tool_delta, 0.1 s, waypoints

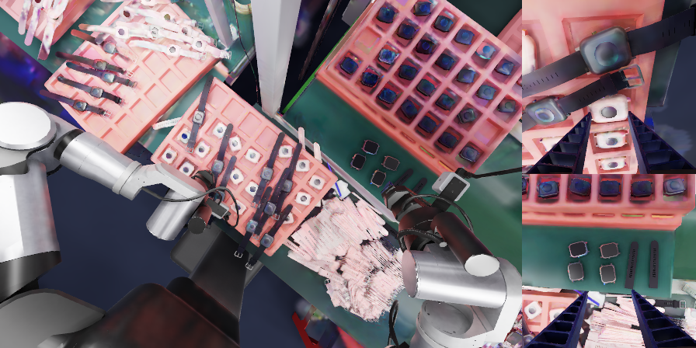R 342 579 -62, 26 88 40, 83 0 -56, 59. L -197 748 -57, -6 100 6, -66 1 -75, 47. Camera 801, -1 100 -4, 100 1 0

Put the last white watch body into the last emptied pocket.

R500500500500500500502 L500500505500500498487
